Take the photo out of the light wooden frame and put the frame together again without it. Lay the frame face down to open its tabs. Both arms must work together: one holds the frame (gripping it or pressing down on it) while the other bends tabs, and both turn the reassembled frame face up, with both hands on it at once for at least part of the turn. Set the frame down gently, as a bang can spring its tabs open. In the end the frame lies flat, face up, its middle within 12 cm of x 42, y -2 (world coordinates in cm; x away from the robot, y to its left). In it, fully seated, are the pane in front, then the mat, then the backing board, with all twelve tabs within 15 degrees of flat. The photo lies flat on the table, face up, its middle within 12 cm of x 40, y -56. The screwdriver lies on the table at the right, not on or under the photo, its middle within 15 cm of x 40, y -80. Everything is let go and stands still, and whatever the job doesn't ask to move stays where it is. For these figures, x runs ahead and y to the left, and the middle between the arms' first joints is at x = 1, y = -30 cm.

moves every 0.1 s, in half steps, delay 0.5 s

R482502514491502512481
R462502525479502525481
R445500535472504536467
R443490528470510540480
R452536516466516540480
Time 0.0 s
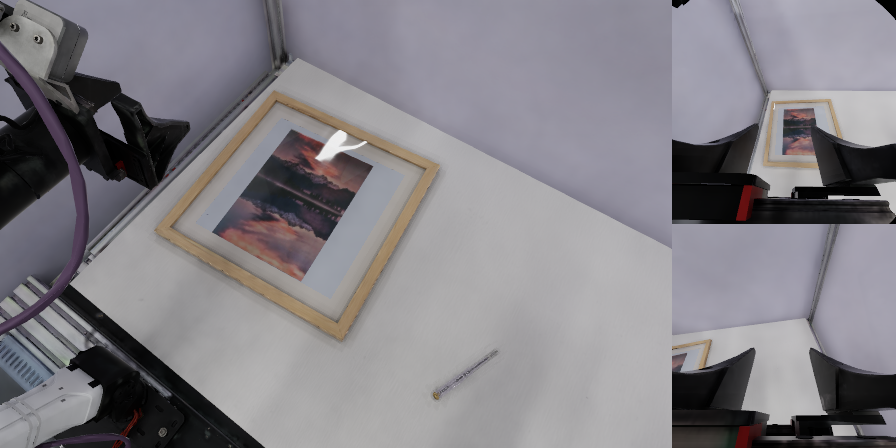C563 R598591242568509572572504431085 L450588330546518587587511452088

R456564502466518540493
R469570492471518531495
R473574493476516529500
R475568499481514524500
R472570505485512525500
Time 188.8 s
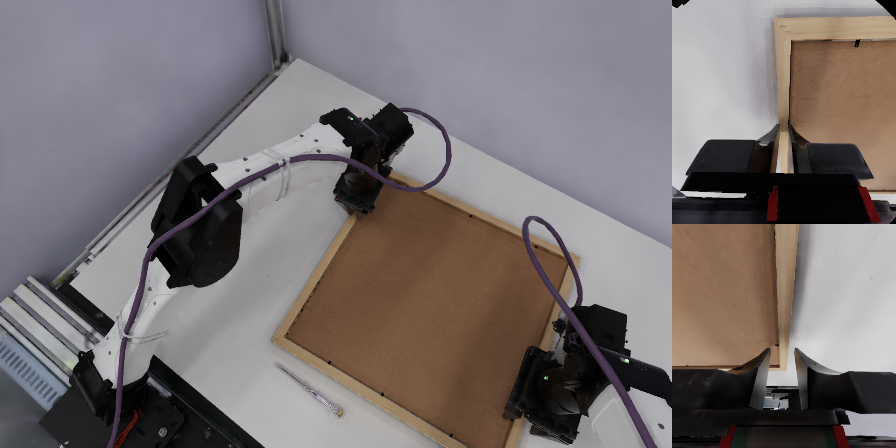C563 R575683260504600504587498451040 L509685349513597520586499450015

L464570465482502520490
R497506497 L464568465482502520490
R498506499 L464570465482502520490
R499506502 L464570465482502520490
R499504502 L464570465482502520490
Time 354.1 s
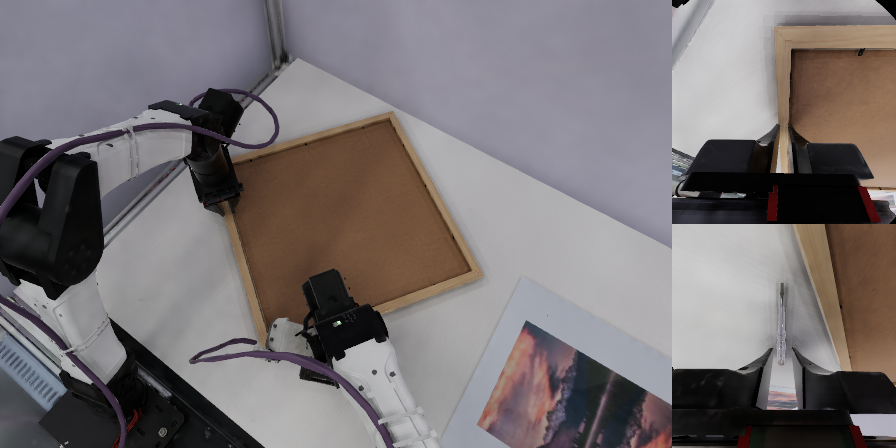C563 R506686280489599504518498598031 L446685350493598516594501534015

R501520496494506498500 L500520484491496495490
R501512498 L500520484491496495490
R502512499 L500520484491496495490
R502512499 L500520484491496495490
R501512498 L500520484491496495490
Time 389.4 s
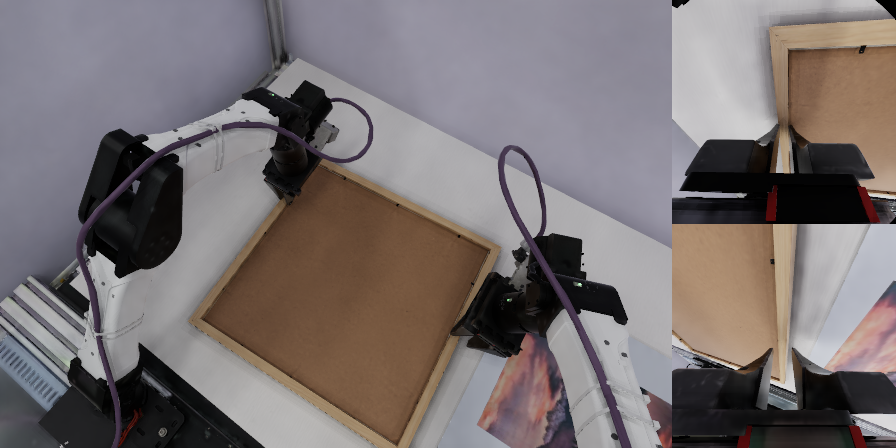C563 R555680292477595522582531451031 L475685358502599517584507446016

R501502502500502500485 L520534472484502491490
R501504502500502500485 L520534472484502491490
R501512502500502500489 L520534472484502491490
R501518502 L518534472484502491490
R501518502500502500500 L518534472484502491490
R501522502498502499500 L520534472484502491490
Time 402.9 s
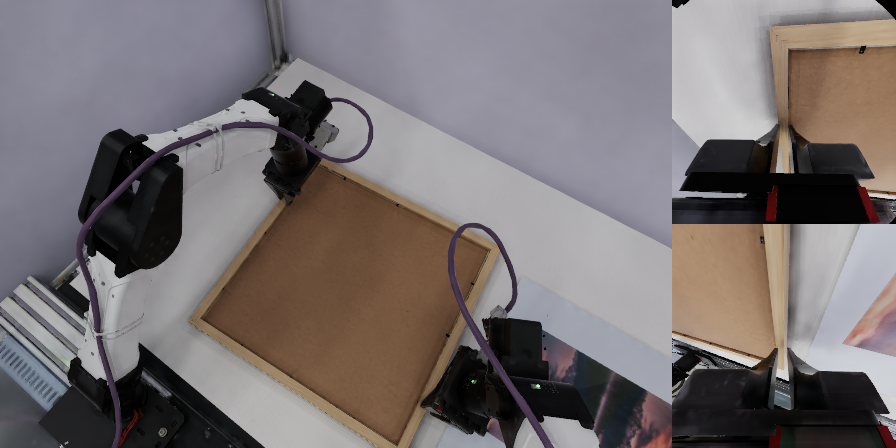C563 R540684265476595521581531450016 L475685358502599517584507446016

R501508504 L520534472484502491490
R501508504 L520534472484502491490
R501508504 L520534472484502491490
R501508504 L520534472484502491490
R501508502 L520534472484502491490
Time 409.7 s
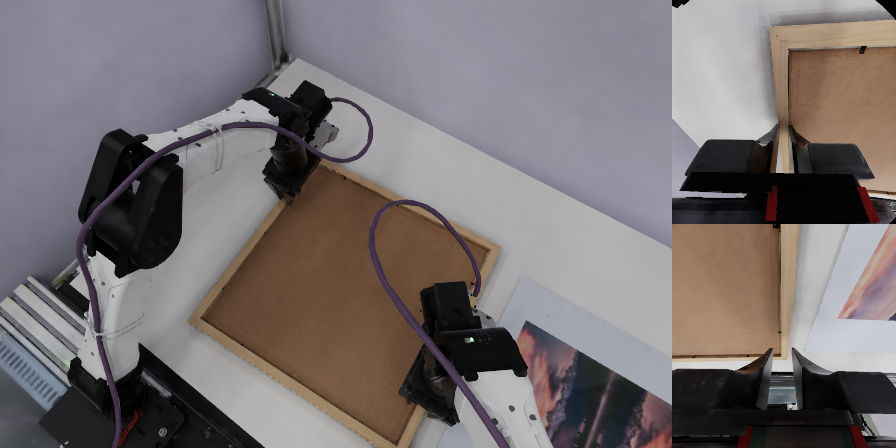C563 R535677265506600503587497452031 L475685358502599517584507446016

R477442494511446489500 L520534472484502491490
R477454492509446488500 L520534472484502491490
R477462492509444488500 L520534472484502491490
R477468492509444488500 L520534472484502491490
R477472494511444489500 L520534472484502491490
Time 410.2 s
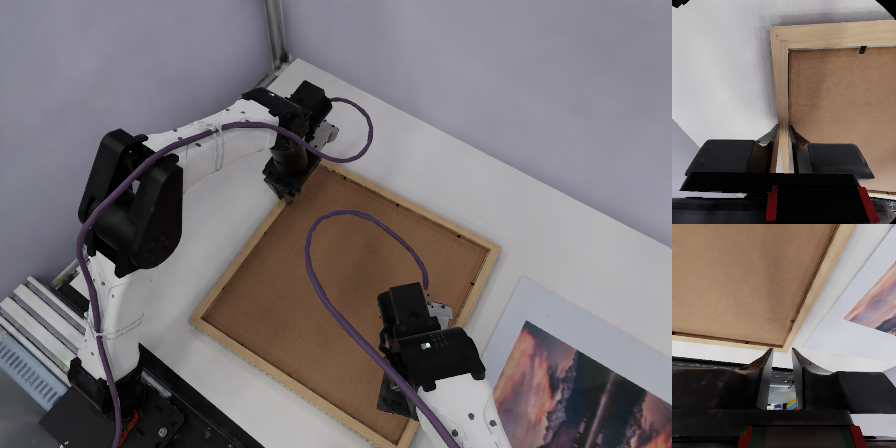C563 R527672264510599506598491484031 L475685358502599517584507446016

R477476494511446489500 L520534472484502491490
R476480496513446489500 L520534472484502491490
R478480498513446489500 L520534472484502491490
R476480498513446489500 L520534472484502491490
R475478501513444489500 L520534472484502491490
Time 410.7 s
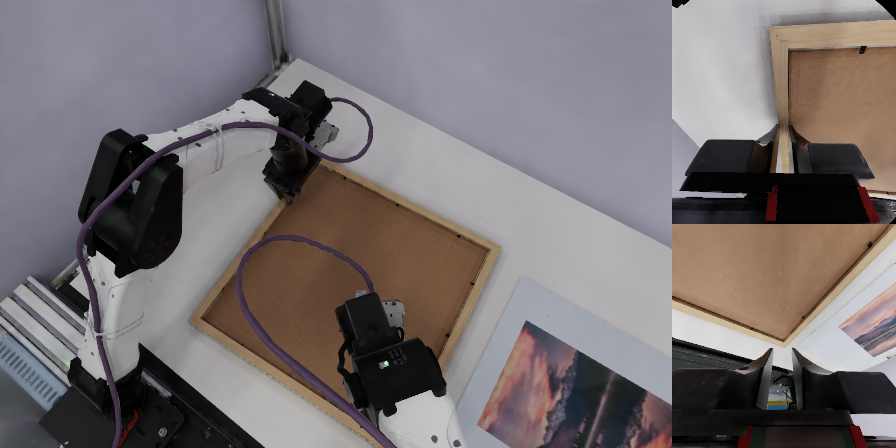C563 R520670262514598512597484517031 L475685358502599517584507446016

R473478501513444489500 L520534472484502491490
R473478501513444491500 L520534472484502491490
R473478501515446492500 L520534472484502491490
R472490503515446492500 L520534472484502491490
R470502502515446492500 L520534472484502491490
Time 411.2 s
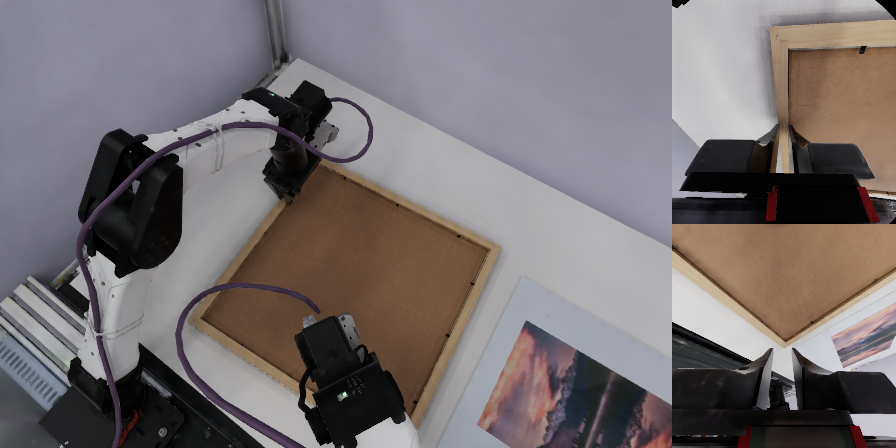C563 R514671260515597518587478544031 L475685358502599517584507446016

R478500506512460495500 L520534472484502491490
R481504509511468497500 L520534472484502491490
R484502514513476499500 L520534472484502491490
R487508511512480501500 L520534472484502491490
R486506506510482501500 L520534472484502491490
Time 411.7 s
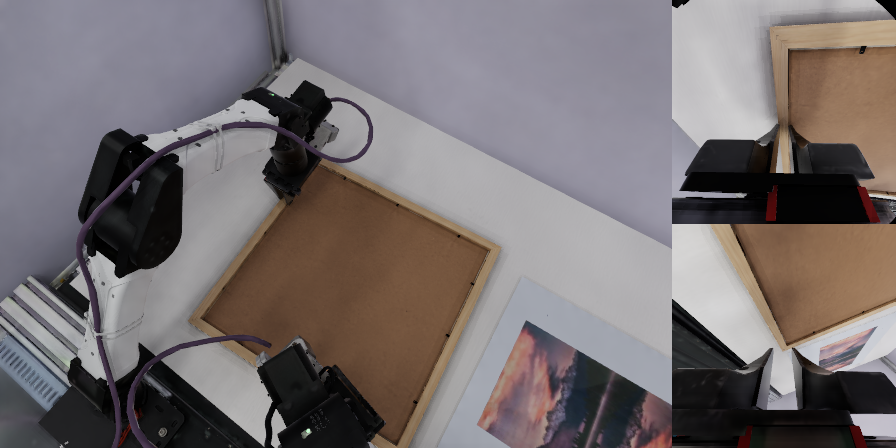C563 R508673258515596524567472569031 L475685358502599517584507446016

R485502508510484501500 L520534472484502491490
R485500510510486501500 L520534472484502491490
R485502508508486500500 L520534472484502491490
R488506505506486500500 L520534472484502491490
R490506506506488500500 L520534472484502491490
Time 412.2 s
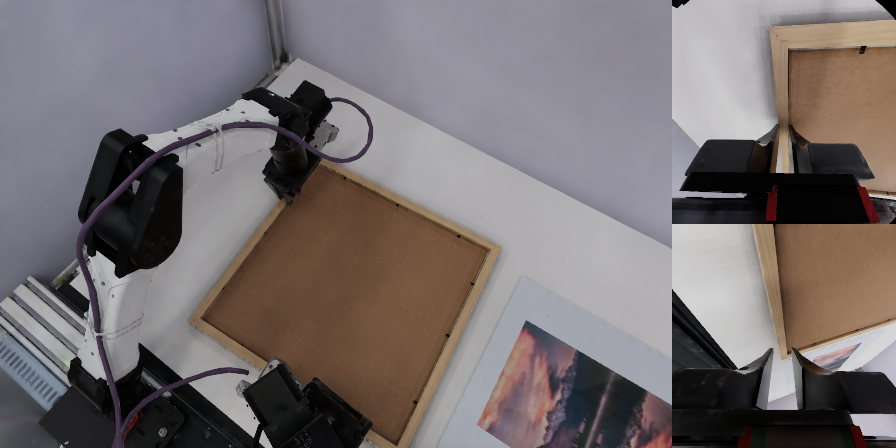C563 R505678258513595528555469578031 L475685358502599517584507446016

R493502504504492499500 L520534472484502491490
R495498505504494501500 L520534472484502491490
R496496505 L520534472484502491490
R496496505 L520534472484502491490
R497496503 L520534472484502491490
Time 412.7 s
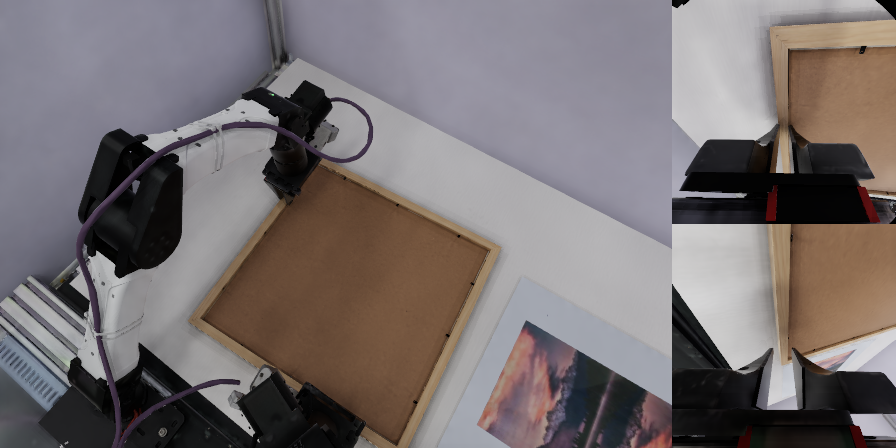C563 R503679258511594531550468580031 L475685358502599517584507446016

L520534472484502491490
L520534472484502491490
L520534472484502491490
R498496499 L520534472484502491490
R498496499 L520534472484502491490
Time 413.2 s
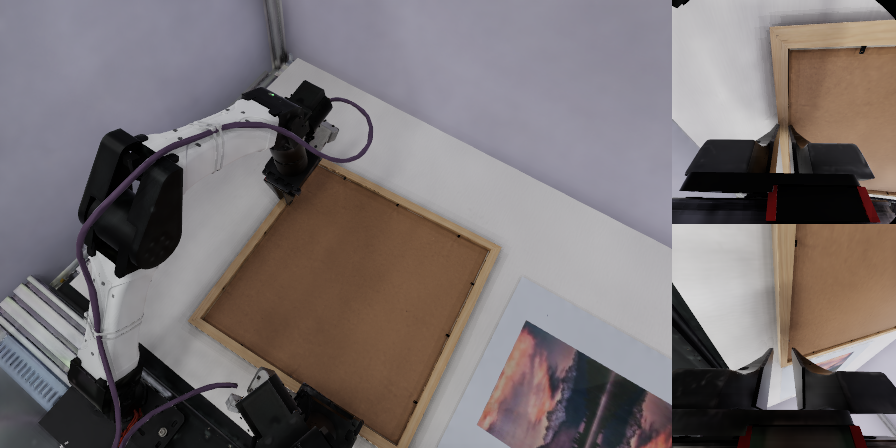C563 R502679259511594532548467581031 L475685358502599517584507446016

R500496500 L520534472484502491490
R499496502 L520534472484502491490
R499494502 L520534472484502491490
R499494502 L520534472484502491490
R499494502 L520534472484502491490
R499494502 L520534472484502491490
R499496502 L520534472484502491490
R499496502 L520534472484502491490
L520534472484502491490
L520534472484502491490
L520534472484502491490
L520534472484502491490
R501502504502502501485 L520534472484502491490
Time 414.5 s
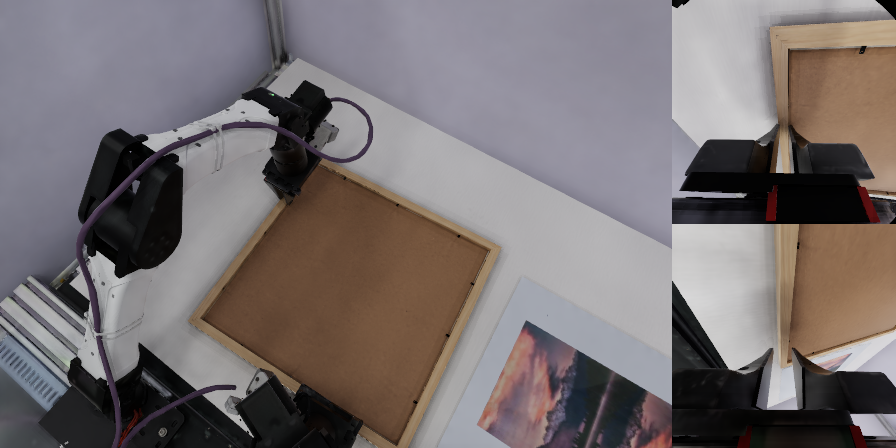C563 R502679259510594533548467581031 L475685358502599517584507446016

R502504507502504501485 L520534472484502491490
R502512507501504498489 L520534472484502491490
R503518505 L520534472484502491490
R503520505 L520534472484502491490
R503526503497504497500 L520534472484502491490
R504532501495506496500 L520534472484502491490
R504532499493506496500 L520534472484502491490
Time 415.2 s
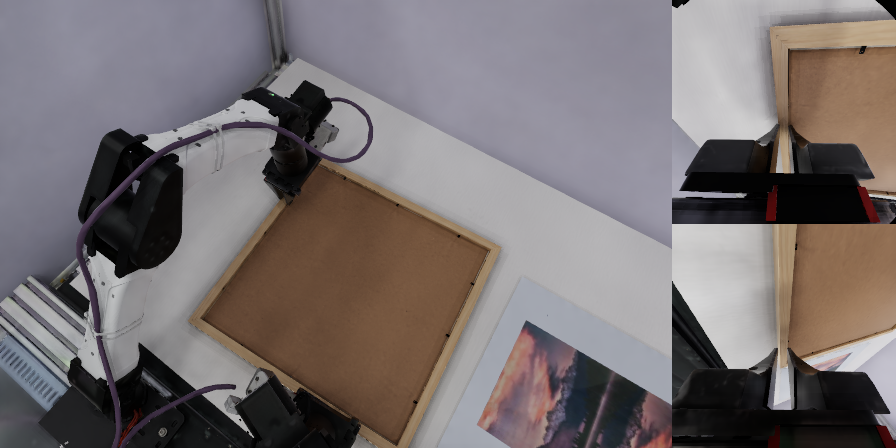C563 R502679259510594533548466581016 L475685358502599517584507446016

R505538497493506496500 L520534472484502491490
R505540497493506496500 L520534472484502491490
R502534499493506496500 L520534472484502491490
R505532497493506496500 L520534472484502491490
R505530497493506496500 L520534472484502491490
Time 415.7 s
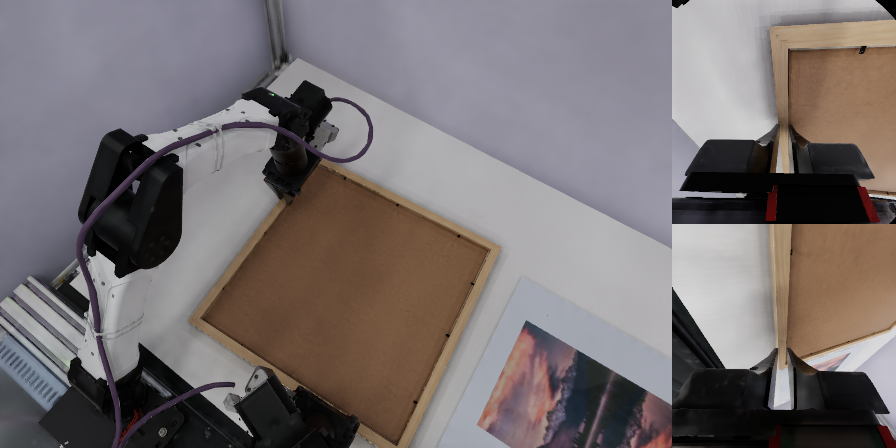C563 R502680260510593534548465581016 L475685358502599517584507446016

R505526497495506496500 L520534472484502491490
R503524497494506498500 L520534472484502491490
R505524497494506498500 L520534472484502491490
R503522497494504498500 L520534472484502491490
R501514498 L520534472484502491490
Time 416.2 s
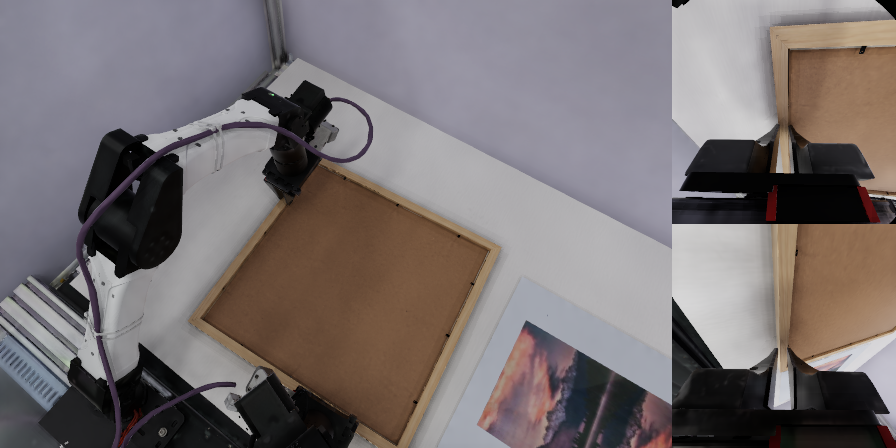C563 R502681260511594533548466581016 L475685358502599517584507446016

R500506500 L520534472484502491490
R500504500 L520534472484502491490
R504514495494502500500 L520534472484502491490
R507524489488502499500 L520534472484502491490
R516518509495504496500 L520534472484502491490
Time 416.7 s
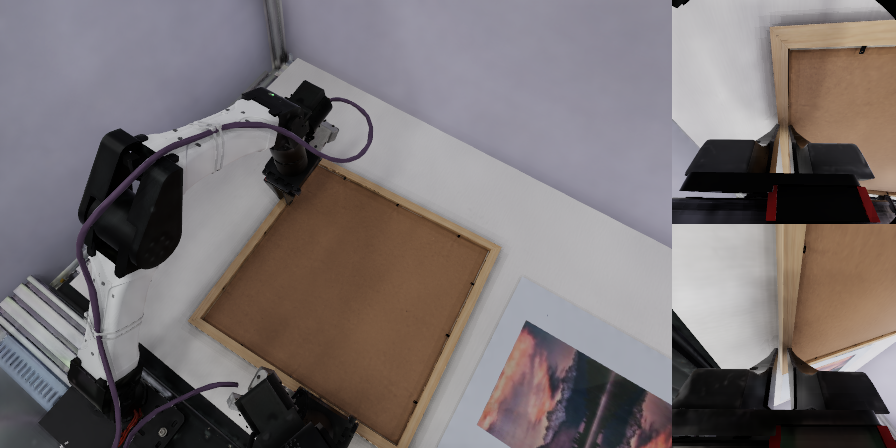C563 R502684259513594532548466581016 L475685358502599517584507446016

R524512527502504494500 L520534472484502491490
R529508539508504492500 L520534472484502491490
R531504546513504491500 L520534472484502491490
R531500546516502488500 L520534472484502491490
R533494553521504485500 L518534472484502491490
R533496553521504485500 L518534472484502491490
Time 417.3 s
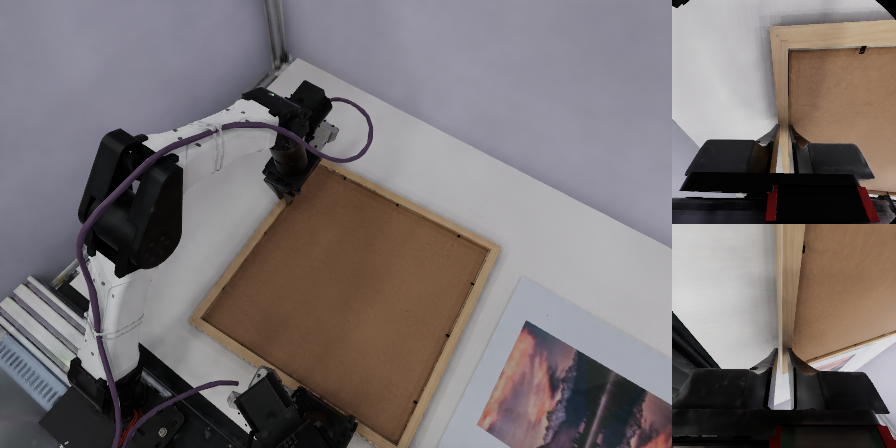C563 R503684260514594531549466580016 L475685358502599517584507446016

R532496550520502487500 L518534472484502491490
R500500500500500500500 L519534470484504491490
L517534469483504493490
L517534469483504493490
L517534469483502493490
R502498501500500500515 L510538470485502496490
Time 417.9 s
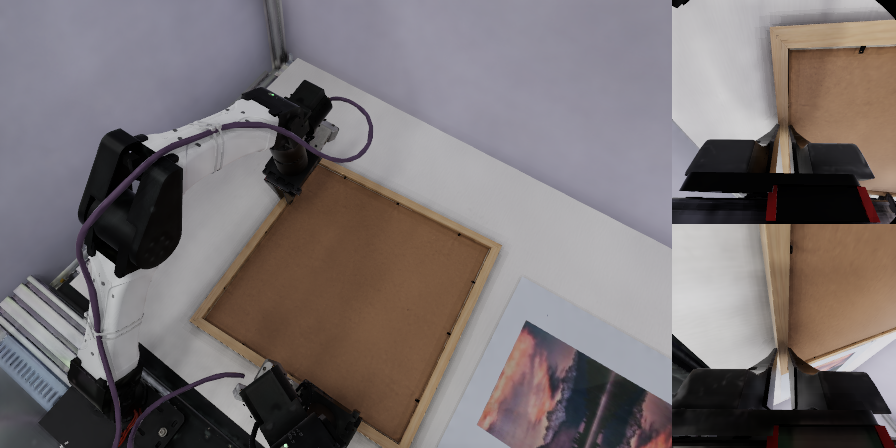C563 R504684261516594531550465579017 L475685358503598517584507446016

R502496501500500500515 L504540472484502500490
R502492501490498508511 L497544474484502504490
R502486499477498515500 L488548474484500506490
R499480498467496522500 L488548474484500506490
R496474493460492524500 L491548473484500506490
R492474485458486526500 L493546471484502506490
R492472483457484528500 L493546471484502506490
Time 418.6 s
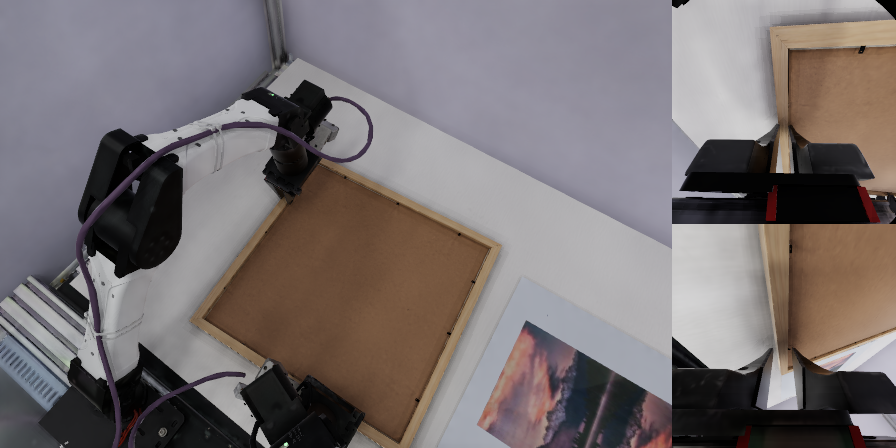C563 R505685262515594530552467579032 L475685358503598517584507446016

R497468482468486520500 L491548473484500506490
R499468481479486515500 L491548473484500506490
R499470473485486508500 L491548473484500506490
R499470473488488505500 L493546473484500506490
R498464479493488504500 L493548473484500506490
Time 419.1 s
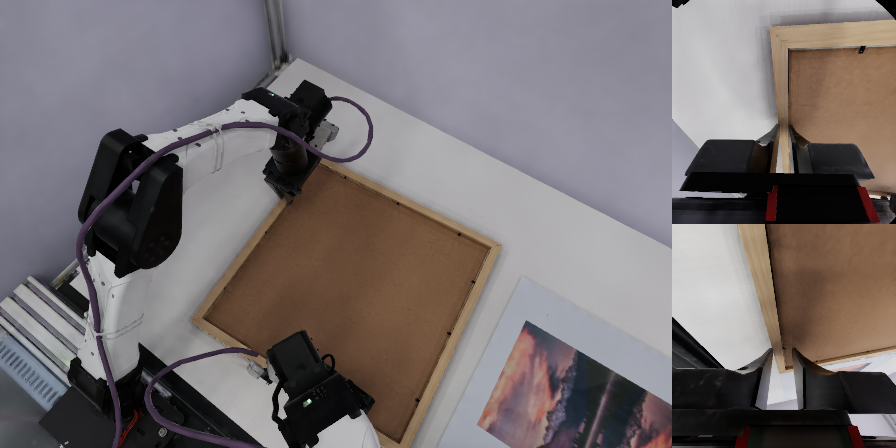C563 R506683264502599510557491582032 L475685358503598517584507446016

R496460484495490505500 L493546473484500506490
R495462488496490505500 L491546473484500506490
R492466490498490508500 L491546473484500506490
R493470488498492508500 L491548473484500506490
R495470488498492506500 L491546473484500506490
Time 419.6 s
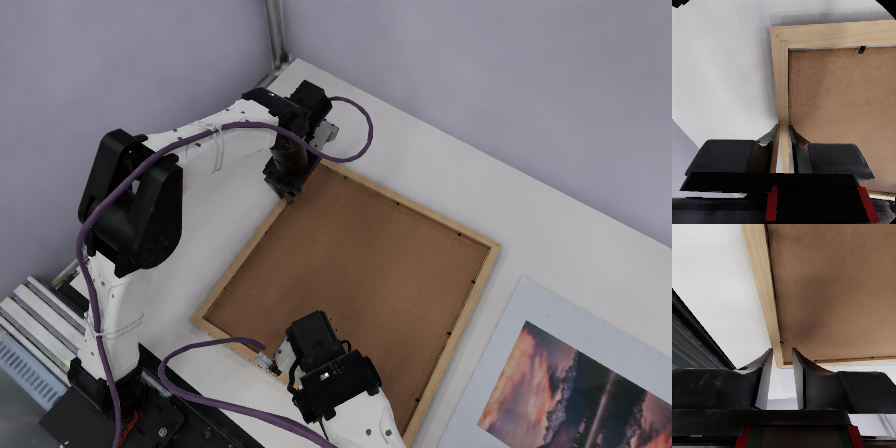C563 R507682262499600504556497583032 L475685358503598517584507446016

R495470488498492506500 L491548473484500506490
R495470488498492506500 L493548473484500506490
R494472492500492506500 L493548473484500506490
R493474496503494505500 L491546473484500506490
R494482500 L491546473484500506490
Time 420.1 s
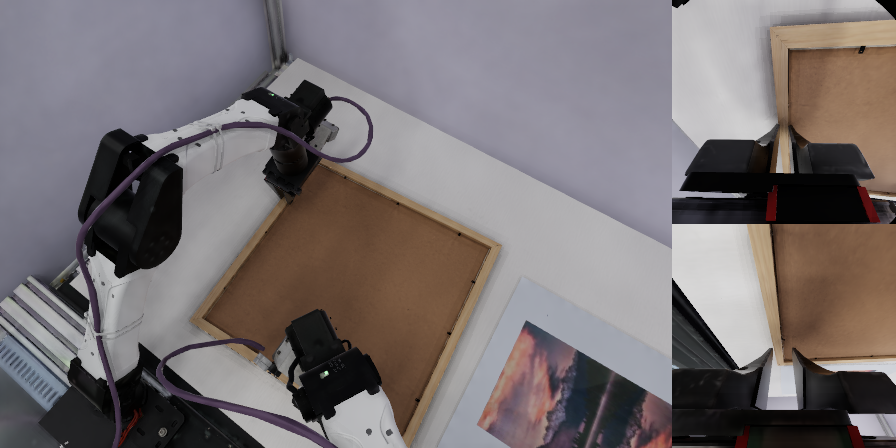C563 R507681262499600503555498583032 L475685358503598517584507446016

R496492501 L491548473484500506490
L493548473484500506490
R500506500 L493548473484500506490
R500506500 L491546473484500506490
R500506500 L491546473484500506490
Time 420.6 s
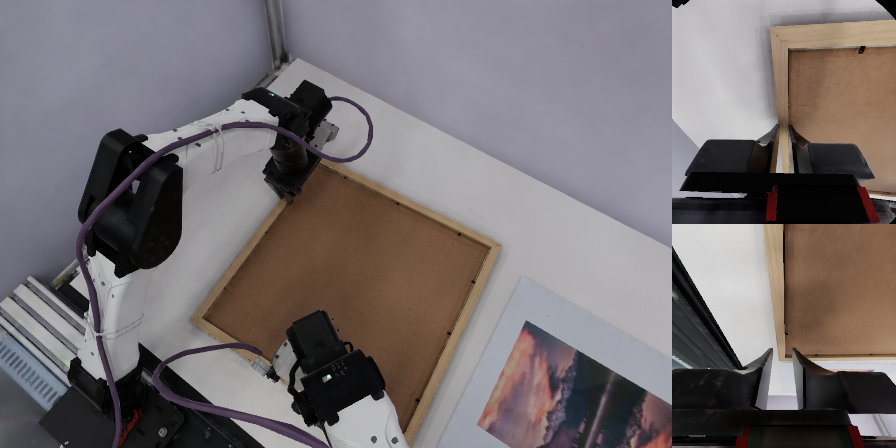C563 R507676261497600503553499585032 L475685358503598517584507446016

R500506500 L491548473484500506490
R500506500 L493548473484500506490
R500506500 L493548473484500506490
R500506500 L493546473484500506490
R500504500 L491546473484500506490
R500504500 L491546473484500506490
R500504500 L491546473484500506490
R500504500 L493548473484500506490
R500504500 L493548473484502506490
R502504501 L493546473484500506490
R500504500 L491546473484500506490
R496492499510500494500 L491546473484500506490
R490480497522500487500 L491548473484500506490
R485488494534500482500 L493546473484500506490
R486494492541502480500 L491548473484500506490
R492498498540504484500 L491548473484500506490
R499500512536508489500 L491546473484500506490
R502502517531510492500 L491546473484500506490
R502502515527508493500 L491546473484500506490
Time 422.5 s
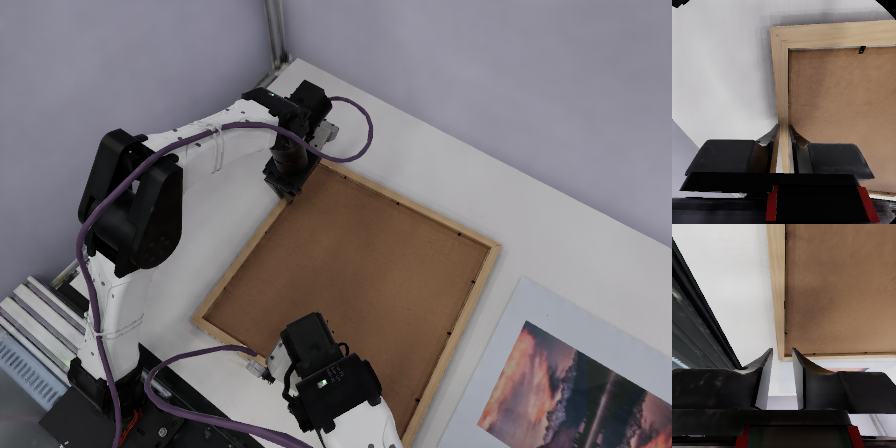C563 R504677259501600509549491587032 L475685358503598517584507446016

R499500512526506495500 L493548473484502506490
R497498510524506494500 L493548473484502506490
R500494508521506498500 L493546473484502506490
R502488509517506498500 L491546473484500506490
R504486509515506500500 L491546473484500506490
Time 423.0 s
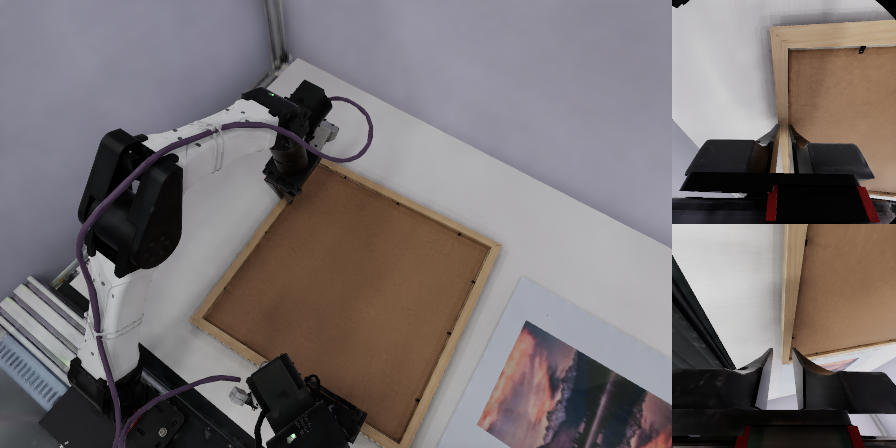C563 R503680258508597522548477585032 L475685358503598517584507446016

R506482508513506499500 L491548473484500506490
R505484505510504501500 L493546473484500506490
R505484504510504501500 L491548473484500506490
R503486503508504500500 L491546473484500506490
R501490502506502500500 L491546473484500506490
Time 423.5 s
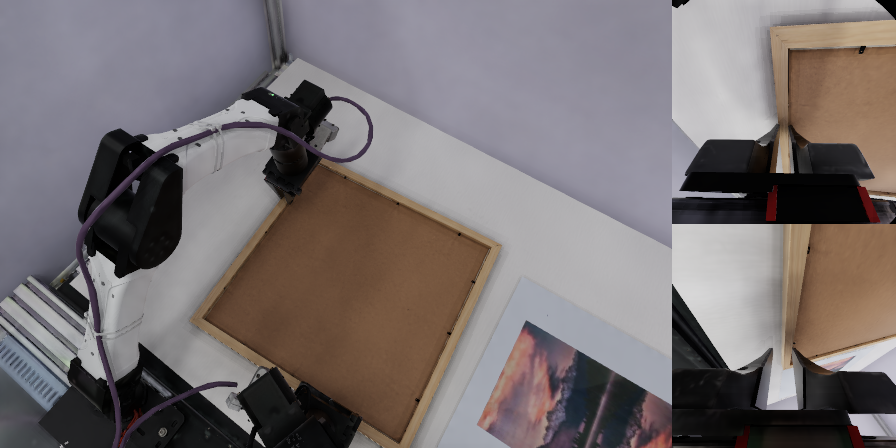C563 R502682259511595528548470583032 L475685358503598517584507446016

L493548473484500506490
L493546473484502506490
L493546473484500506490
L491548473484500506490
L491548473484500506490
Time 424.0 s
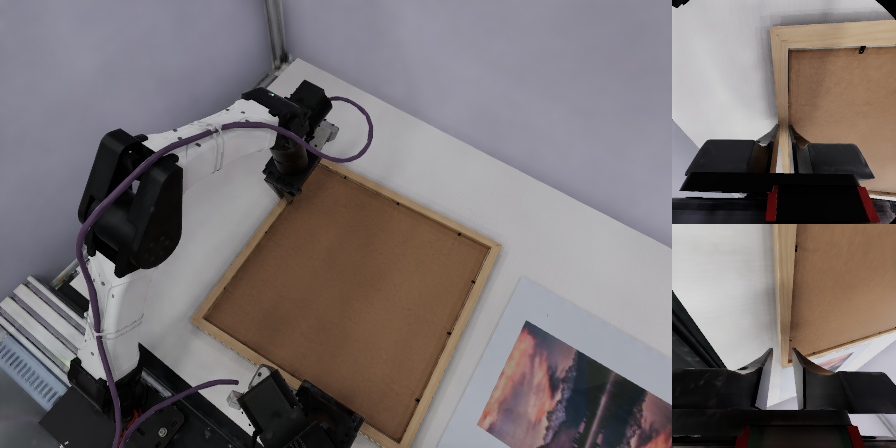C563 R503679260511594532549467581032 L475685358503598517584507446016

R505506497496498499484 L491546473484500506490
R511510499494498498484 L491546473484500506490
R511516499493498496489 L491546473484502506490
R509522498493500496500 L493546473484502506490
R504522499493498496500 L493548473484502506490
R504528499491498495500 L491548473484500506490
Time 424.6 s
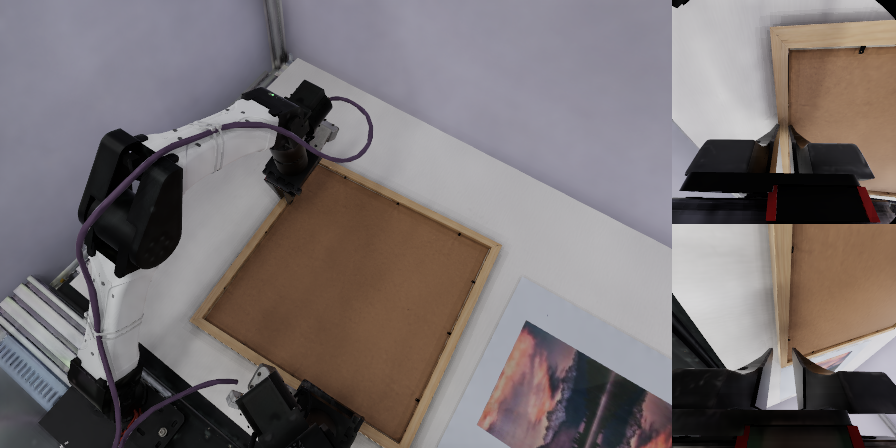C563 R503679260512594533549466580022 L475685358503598517584507446016

R506534500491500495500 L491546473484500506490
R506534500491500495500 L491546473484500506490
R504534499491500495500 L493548473484502506490
R505534497491500495500 L493548473484502506490
R507532498491500495500 L491546473484502506490
R507530498491500495500 L491546473484500506490
R507526498492500498500 L491548473484500506490
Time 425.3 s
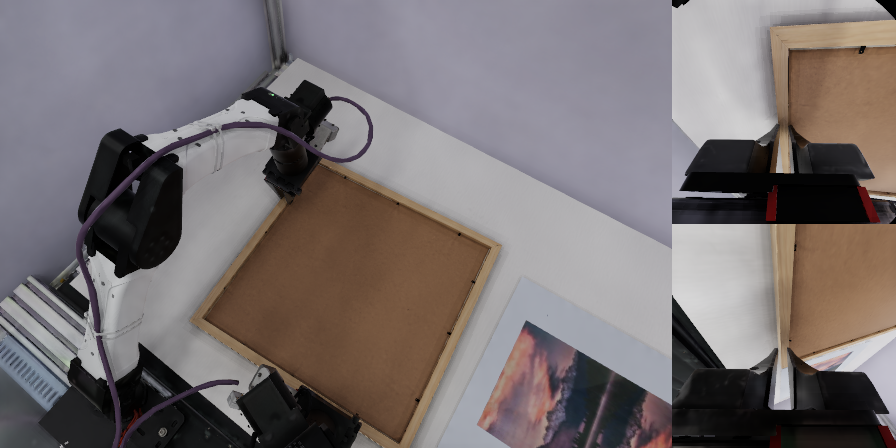C563 R503681259512594532549466581016 L475685358503598517584507446016

R507524498492500498500 L491546473484500506490
R507524498492500498500 L493546473484502506490
R507522498493500496500 L491548473484502506490
R507520498492500498500 L493546473484500506490
R505514497494500498500 L491546473484500506490
